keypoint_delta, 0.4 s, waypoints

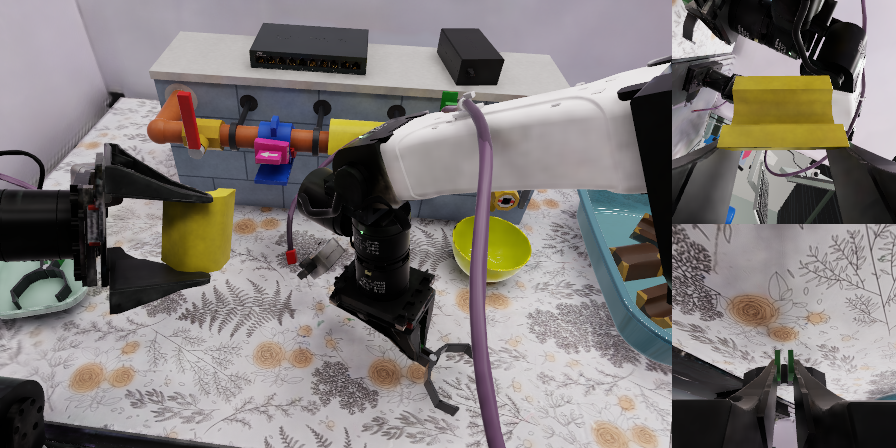R 106 475 290, 12 99 -7, 55 0 83, 14. L -109 278 269, 91 25 32, 9 -89 44, 69. Camera 519, 3 69 72, 100 -4 0

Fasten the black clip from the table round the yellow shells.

R559405468412490557390490538 L500501500496533481504461517
